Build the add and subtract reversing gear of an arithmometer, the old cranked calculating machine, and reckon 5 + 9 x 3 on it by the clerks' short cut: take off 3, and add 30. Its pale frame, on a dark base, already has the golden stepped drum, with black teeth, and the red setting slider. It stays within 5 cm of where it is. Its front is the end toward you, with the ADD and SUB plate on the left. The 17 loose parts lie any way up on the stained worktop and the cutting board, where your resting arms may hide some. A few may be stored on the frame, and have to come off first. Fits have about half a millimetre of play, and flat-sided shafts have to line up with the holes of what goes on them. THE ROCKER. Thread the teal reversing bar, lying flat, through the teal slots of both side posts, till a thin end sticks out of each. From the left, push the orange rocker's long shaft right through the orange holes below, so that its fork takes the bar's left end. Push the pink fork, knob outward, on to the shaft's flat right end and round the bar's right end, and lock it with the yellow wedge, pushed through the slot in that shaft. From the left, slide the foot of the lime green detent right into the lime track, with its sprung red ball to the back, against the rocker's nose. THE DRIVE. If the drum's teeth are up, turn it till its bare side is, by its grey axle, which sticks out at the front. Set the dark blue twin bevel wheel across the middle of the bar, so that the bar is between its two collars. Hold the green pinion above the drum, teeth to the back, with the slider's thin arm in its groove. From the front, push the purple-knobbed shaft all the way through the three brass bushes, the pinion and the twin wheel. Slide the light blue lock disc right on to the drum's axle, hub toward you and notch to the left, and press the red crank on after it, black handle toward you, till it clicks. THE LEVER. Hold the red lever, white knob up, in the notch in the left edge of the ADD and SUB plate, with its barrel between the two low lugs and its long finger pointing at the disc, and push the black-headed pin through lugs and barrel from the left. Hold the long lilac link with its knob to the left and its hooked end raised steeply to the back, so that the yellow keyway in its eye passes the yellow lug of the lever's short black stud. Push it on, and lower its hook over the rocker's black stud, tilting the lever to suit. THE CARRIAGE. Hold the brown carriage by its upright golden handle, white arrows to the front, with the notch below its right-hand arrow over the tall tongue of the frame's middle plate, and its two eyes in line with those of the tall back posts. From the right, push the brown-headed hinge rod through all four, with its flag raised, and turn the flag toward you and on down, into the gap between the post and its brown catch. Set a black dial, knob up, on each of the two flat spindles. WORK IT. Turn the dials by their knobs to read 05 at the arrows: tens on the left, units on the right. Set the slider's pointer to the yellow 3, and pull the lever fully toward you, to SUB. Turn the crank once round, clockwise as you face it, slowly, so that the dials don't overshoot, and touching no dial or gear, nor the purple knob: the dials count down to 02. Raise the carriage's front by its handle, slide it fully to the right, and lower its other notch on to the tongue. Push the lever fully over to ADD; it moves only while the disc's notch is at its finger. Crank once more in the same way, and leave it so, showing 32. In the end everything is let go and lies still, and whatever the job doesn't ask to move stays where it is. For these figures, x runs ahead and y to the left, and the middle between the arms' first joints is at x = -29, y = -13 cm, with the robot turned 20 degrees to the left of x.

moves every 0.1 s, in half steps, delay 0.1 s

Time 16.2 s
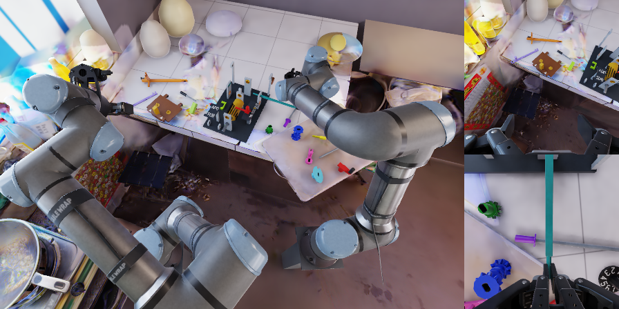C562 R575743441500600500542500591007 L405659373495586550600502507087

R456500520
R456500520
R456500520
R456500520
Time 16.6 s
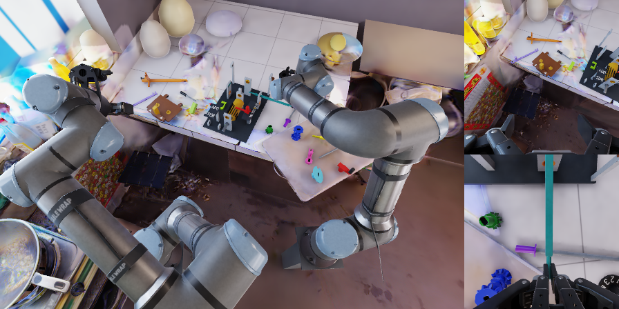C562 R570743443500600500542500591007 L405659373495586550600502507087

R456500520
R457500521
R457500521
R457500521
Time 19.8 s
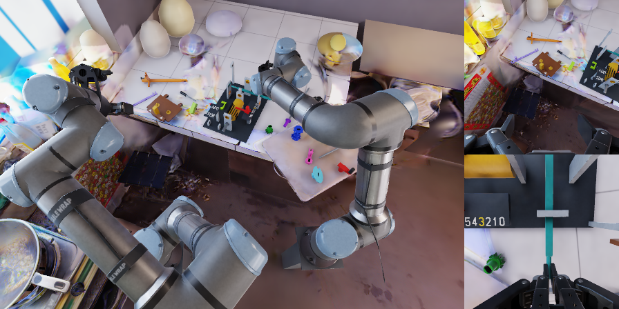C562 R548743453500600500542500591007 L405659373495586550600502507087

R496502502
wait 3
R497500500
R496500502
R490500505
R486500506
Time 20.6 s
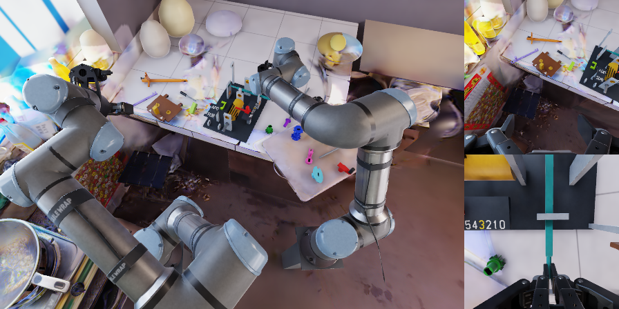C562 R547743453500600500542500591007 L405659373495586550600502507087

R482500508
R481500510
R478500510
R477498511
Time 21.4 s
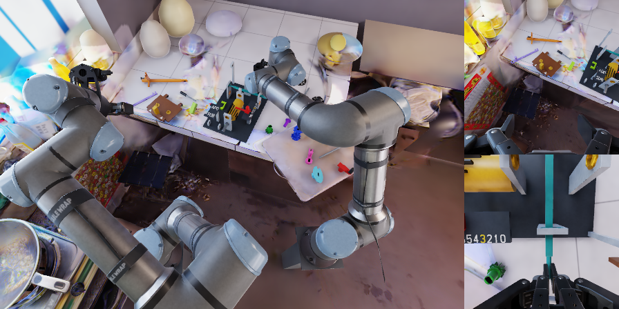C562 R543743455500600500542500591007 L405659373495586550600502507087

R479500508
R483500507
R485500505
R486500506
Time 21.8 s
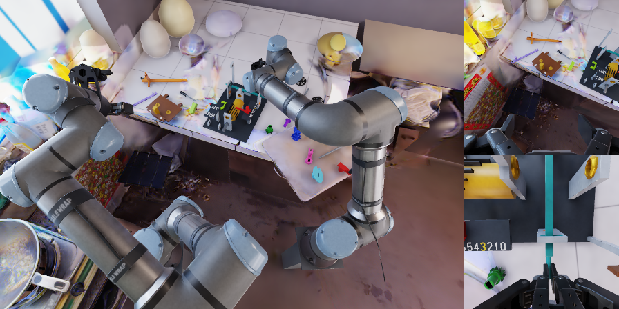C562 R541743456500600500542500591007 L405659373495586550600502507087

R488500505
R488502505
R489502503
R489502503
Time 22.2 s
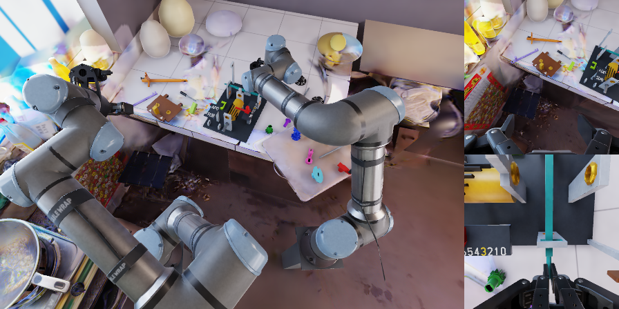C562 R539743457500600500542500591007 L405659373495586550600502507087

R489500503
R490500502
R490500502
R492502503
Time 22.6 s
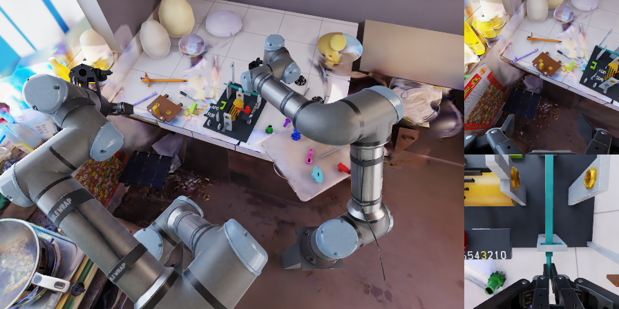C562 R538743458500600501542500591007 L405659373495586550600502507087

R493502502
R493502502
R493502502
R492500503
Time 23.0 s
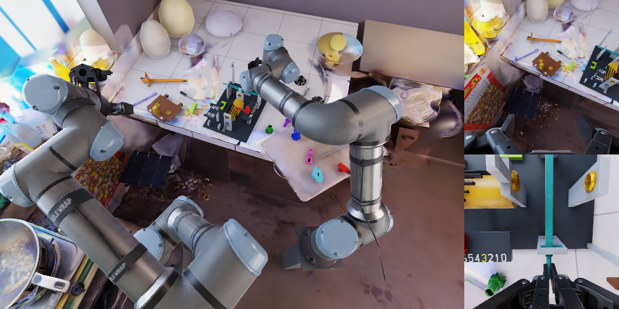C562 R537743458500600501542500591007 L405659373495586550600502507087

R492500503
R492500503
R493502502
R496502502
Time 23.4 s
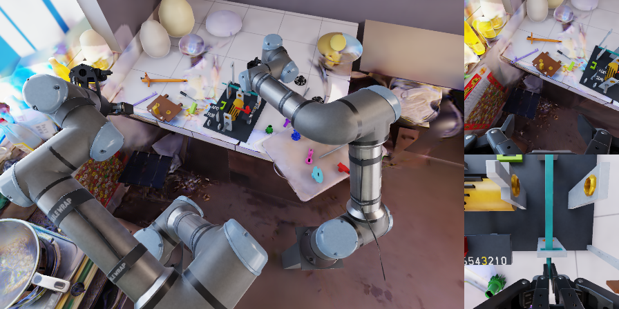C562 R536743458500600501542500591007 L405659373495586550600502507087

hold
hold
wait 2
R499500499501500499514
R499500499501500499509
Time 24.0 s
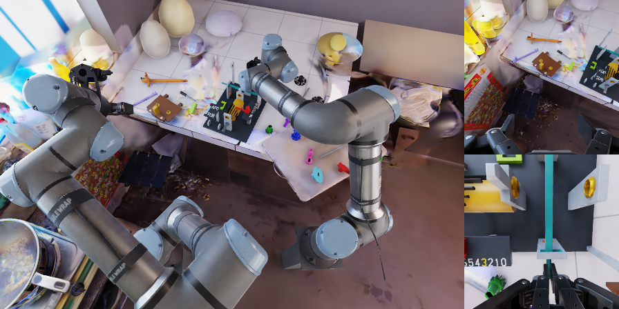C562 R536743459500600501542500591007 L405659373495586550600502507087

R499500499501500499509
R500502497500500500509
R501500499500500500505
hold
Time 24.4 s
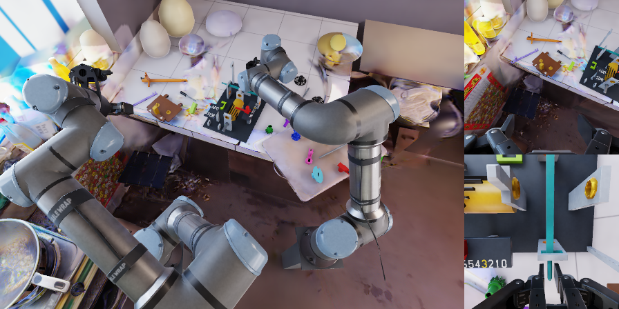C562 R535743459500600501542499591017 L405659373495586550600502507087

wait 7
R499488499
R499476499
R499466499
R497460500
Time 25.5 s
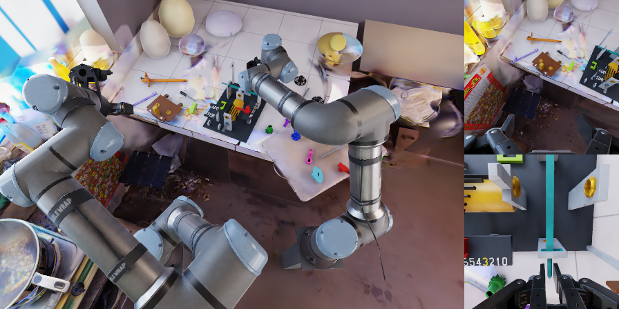C562 R536742458500600501542499591016 L405659373495586550600502507087

R499456501
R499454501
R499452501
R499452499
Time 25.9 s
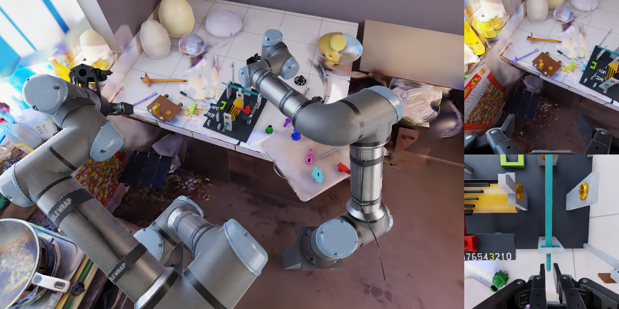C562 R536737458500600501542499591016 L405659373495586550600502507087

R499464499
R499476499
R499486501
R499492501
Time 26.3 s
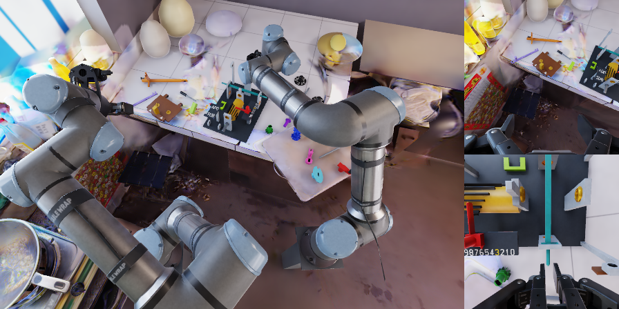C562 R536732458500600501542499591016 L405659373495586550600502507087

R499496501
hold
hold
L496502507499502501500
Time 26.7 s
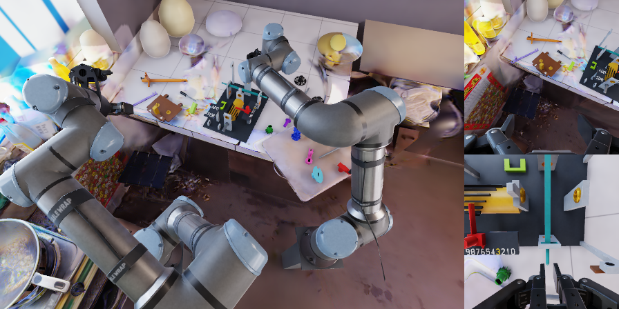C562 R536731458500600501542499591016 L405659373495586550600502507087

L482506529496510504500
L466516563495522509500
L447532605491536516500
L435554648487550521500
L431582690485562526500
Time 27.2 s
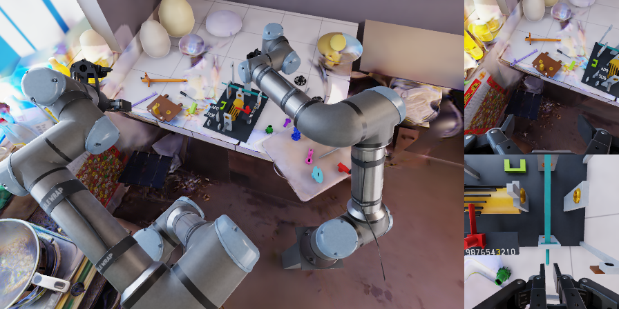C562 R536731459500600501542499591016 L402661379496587548600505499087

L438612723485570529500
L457596681487556523500
L472620694487558523500
L491640700486560525500
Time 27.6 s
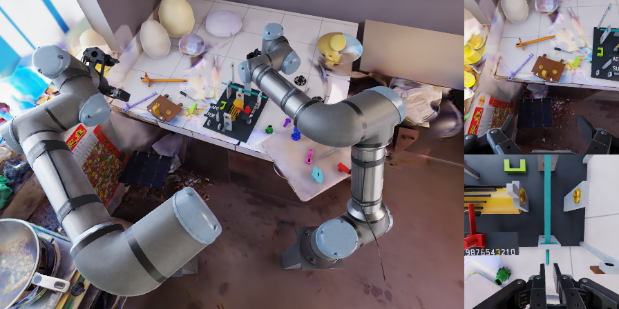C562 R536731459500600501542499591016 L394671402498590544595515473087

L505662708487562526500
L510634664490550520500
L522636653491546519500
L526624630493540517500
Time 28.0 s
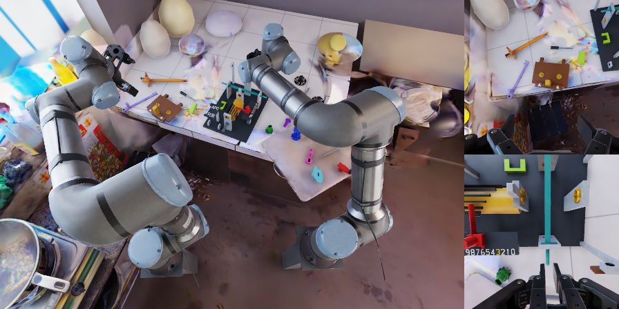C562 R536731459500600501542499591016 L393688425499592539584522450087

L526604603494532513500
L520574571496524510500
L513546543498514506500
L507524522500508503500
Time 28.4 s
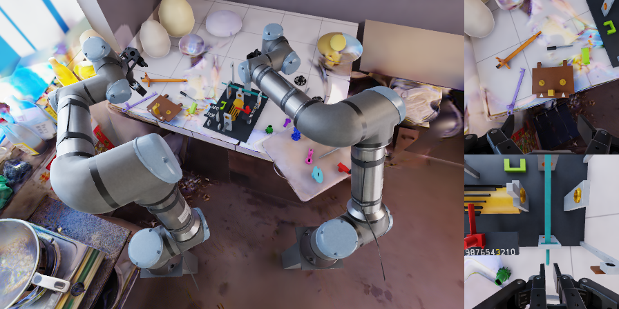C562 R536731458500600501542499591016 L396701438499593537575525439087

L502512513
L502504507
L502502504
hold
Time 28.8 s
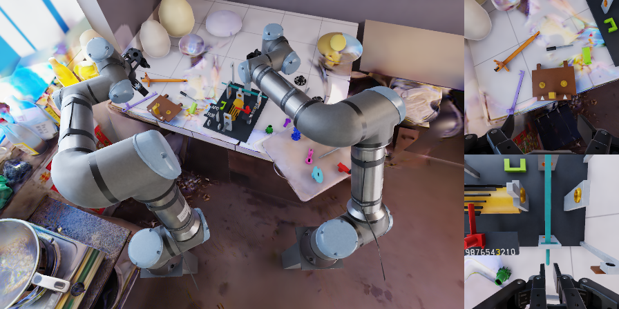C562 R536731458500600501542499591016 L397703440499593537573525437087

hold
L498500509499502501500
L492504527497508503500
L481508558496516507500
L472518595494526510500
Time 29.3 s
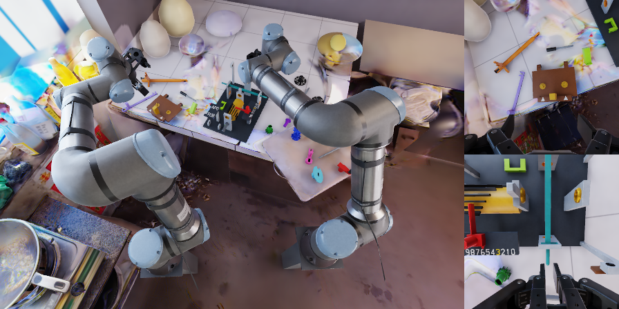C562 R536731458500600501542499591016 L397703442499593537572526436087

L464530631492536515500
L459548664490546518500
L456568688490554520500
L458592704489560522500
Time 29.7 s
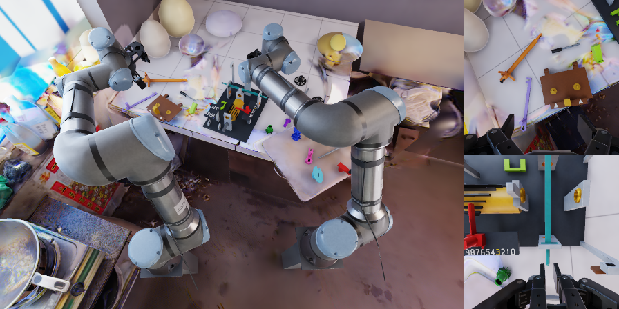C562 R536731458500600501542499591016 L393706456499594534561527426087

L464614709487564523500
L473634706487566523500
L480650694487566523500
L489658675487564521500
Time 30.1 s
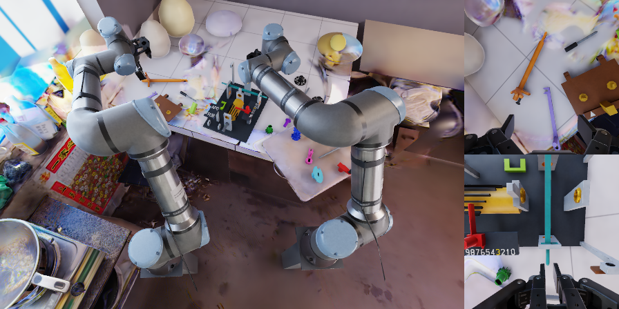C562 R536731458500600501542499591016 L388718481498595530537528412087

L498658650488558519500
L505648624488552516500
L507628597491542513500
L507598568494532510500
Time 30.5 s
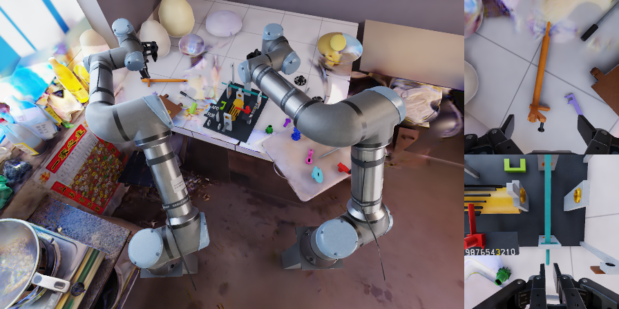C562 R536731458500600501542499591016 L387737500498597526512526404087

L504564541495520506500
L503538521496512504500
L502520510497506503500
L499510504
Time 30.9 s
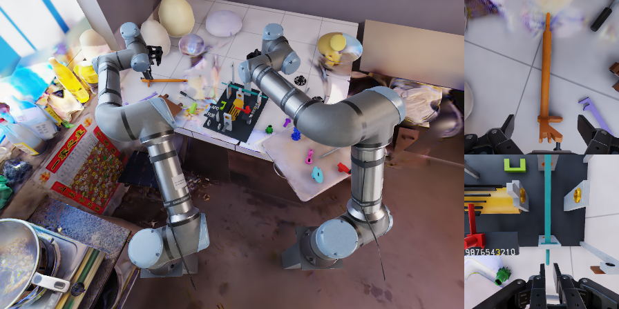C562 R536731458500600501542499591016 L388746507497597524501524403087

L499504501
hold
hold
hold
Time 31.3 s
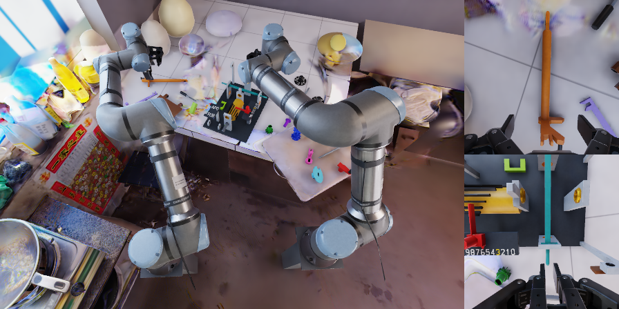C562 R536731459500600501542499591016 L388747507497597523500523403087

hold
L500500500500500500460
L500500500501500499460
L500500500501500499460
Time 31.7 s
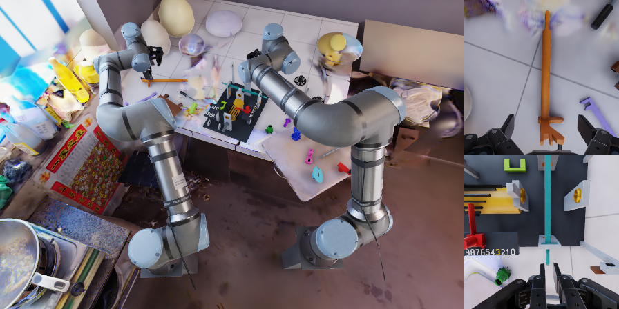C562 R536731459500600501542499591016 L388747507496597523500523403087

hold
L500500500500500500467
L499496499500500500481
L500496500500500500492
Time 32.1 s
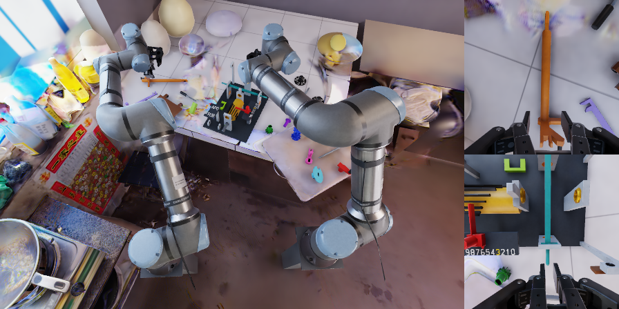C562 R536731459500600501542499591016 L388748507497597523500523403047

L500496500500500500492
L500496500
hold
hold
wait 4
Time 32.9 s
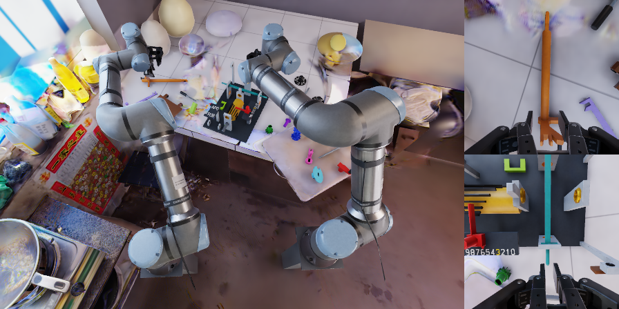C562 R536731459500600501542499591016 L388747507497597523500523403040

L499512501
L497524503
L498536506
L496542507
L495550506
L495552506
L495552509
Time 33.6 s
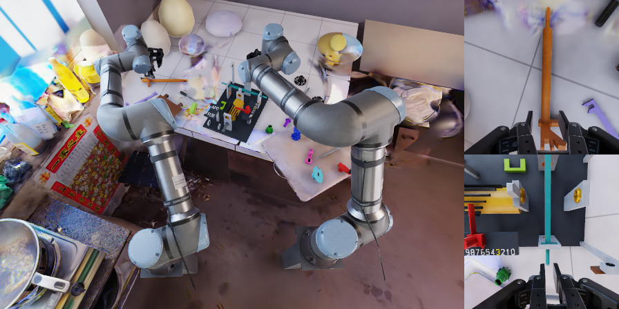C562 R536731459500600501542499591016 L388750508497597524500524403040

L496550507
L496552507
L496552507
L496550507
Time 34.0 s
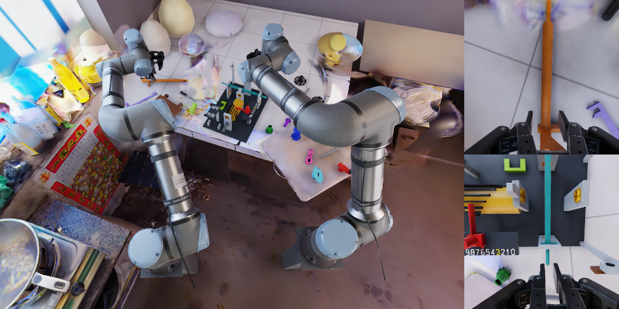C562 R536731459500600501542499591016 L387756509497597524500524403040

L496548507
L496546507
L498538506
L499530504
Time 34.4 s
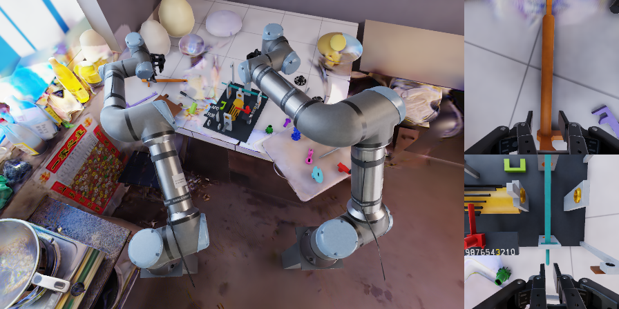C562 R536731459500600501542499591016 L387761510497597524500524403040

L499524504
L500522503
L499520501
L499516501
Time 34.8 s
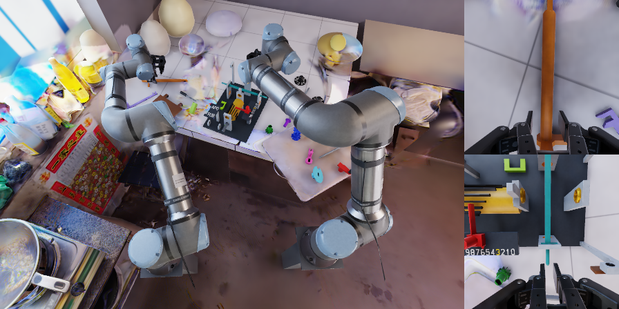C562 R536731459500600501542499591016 L387763511497597524500524403040

L500514500
L500512500499500501461
L500510500499500501461
L500508500499500501461
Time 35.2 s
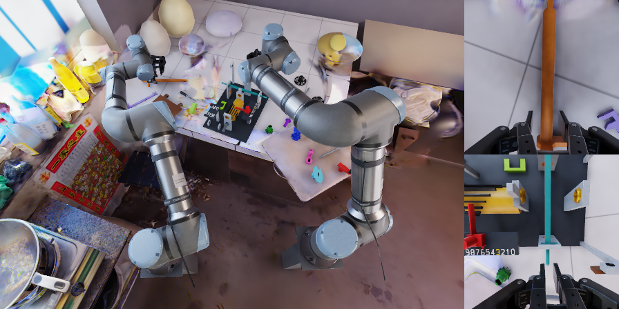C562 R536731459500600501542499591016 L387764511497597524500524403039

L501508499
L501506499499500499475
L501504499499500499483
L501504499499500499483
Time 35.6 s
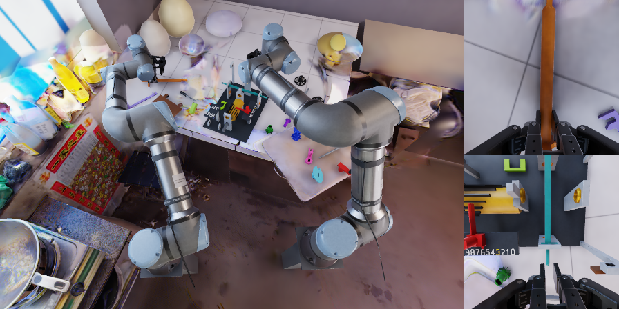C562 R536731459500600501542499591016 L386764511496597523499523403017

L501504499499500499483
L501504499
L501504499
L501504499
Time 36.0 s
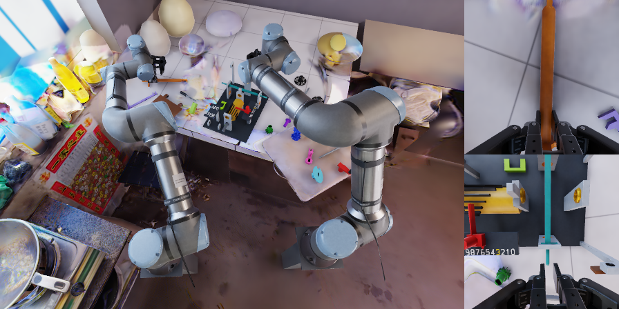C562 R536731459500600501542499591016 L386764511496597523499523403017

L501504499
L501492499
L501480499
L503474497
L501462499
L500452500
L500448503
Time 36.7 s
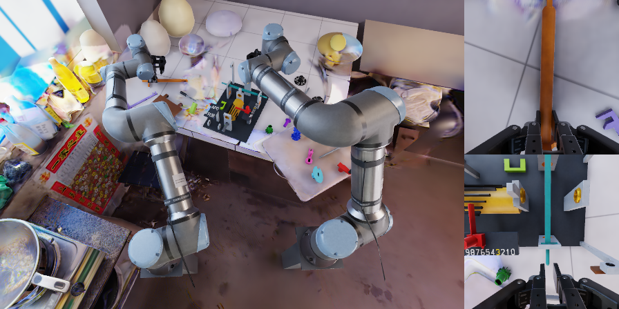C562 R536731459500600501542499591016 L387764510497598522500522402018

L499456501
L499466501
L499476501
L499480501
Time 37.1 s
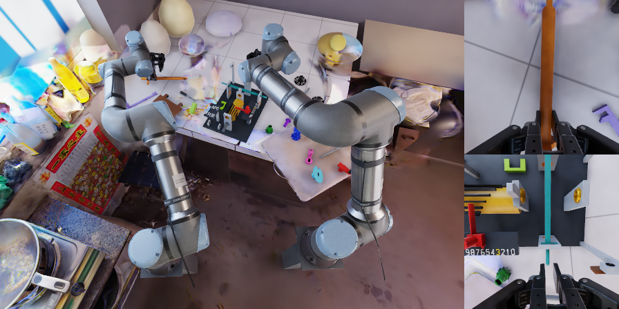C562 R536731459500600501542499591016 L387760510497598522500522402018

L500484503
L499486501
L499490501
L499494501
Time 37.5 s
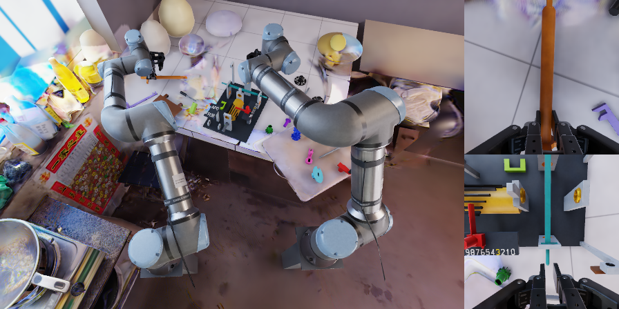C562 R536731459500600501542499591016 L387758511497597522500522403018

hold
hold
hold
L500504500
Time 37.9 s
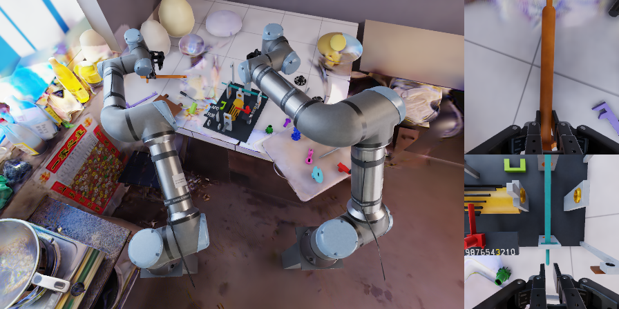C562 R536731459500600501542499591016 L387757511497597523500523403018

L500504500
L500504500
L501506499
L501506499
L501506499
L503506497500498500490
L507502495500492497490
L512498489498484496490
L520490486498474493490
L531480480499464492490
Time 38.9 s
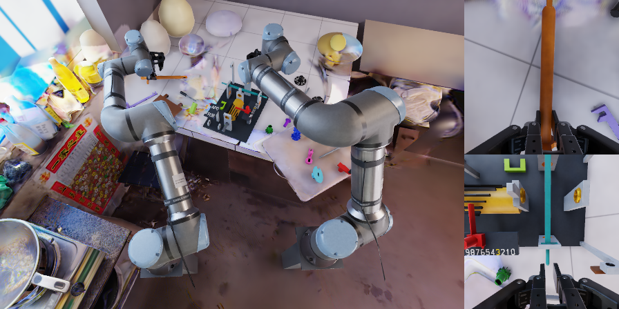C562 R536731459500600501542499591016 L387758510497597522503522403018

L538474472499454489490
L546472466499446486490
L551468460498438485490
L557466454496430483490
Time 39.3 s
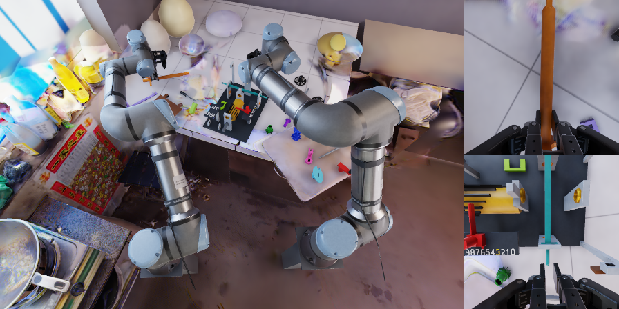C562 R536731459500600501542499591016 L391757507497598521521521404018

L562466448495426482490
L565466442495420482490
L566466438495418482490
L567466434495416482490
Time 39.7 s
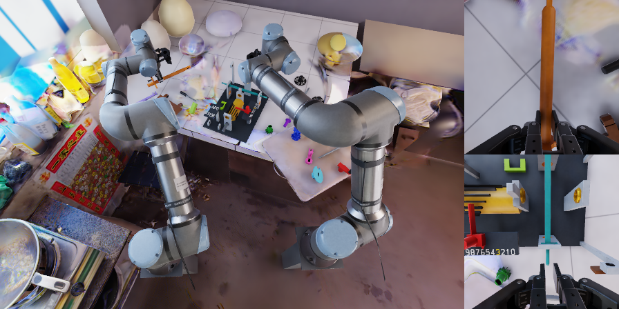C562 R536731459500600501542499591016 L398754501499598518550516415018

L567468434495418482490
L565468432493418483490
L563470433495422485490
L558472434494426486490
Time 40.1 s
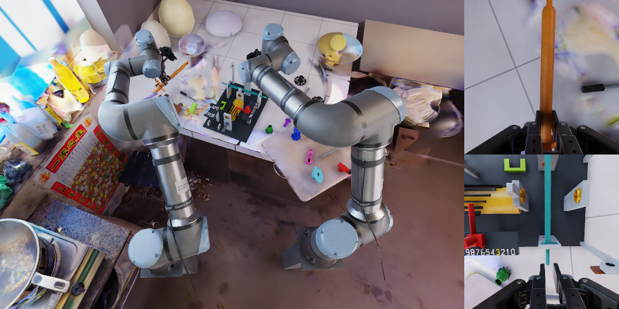C562 R536731459500600501542499591016 L405752494500599515574510434018

L554474439494432489490
L548478443495440490490
L541480451497448492490
L533482460497458495490
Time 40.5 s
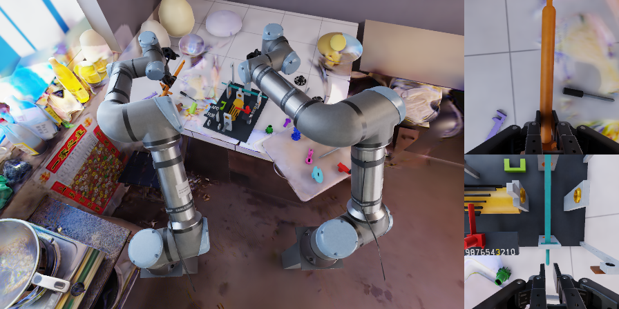C562 R536731459500600501542499591016 L412749486501599512591504459018

L524484470498470496490
L516488482498480496490
L509490490499488499490
L505490497
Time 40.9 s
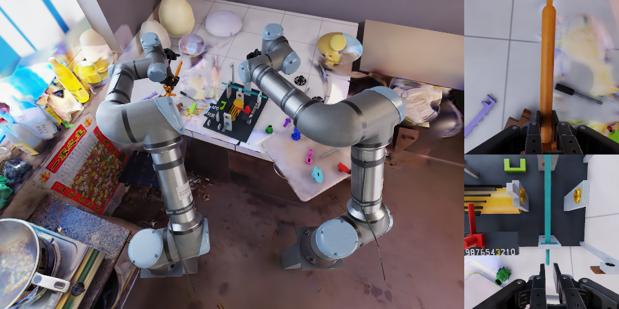C562 R536731459500600501542499591016 L415748481502599511597501476018

L504490498
L503490500
L501490501
L500492503
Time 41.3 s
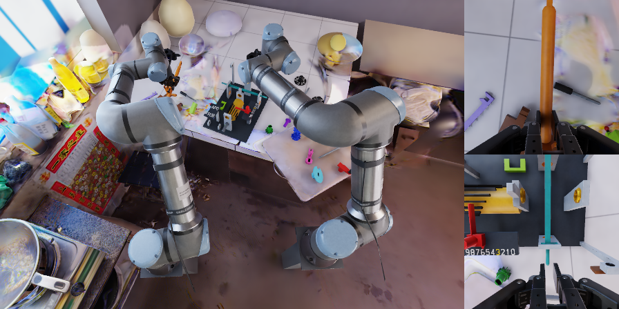C562 R536731459500600501542499591016 L416748480502599510598500478018

L500494503
hold
hold
hold
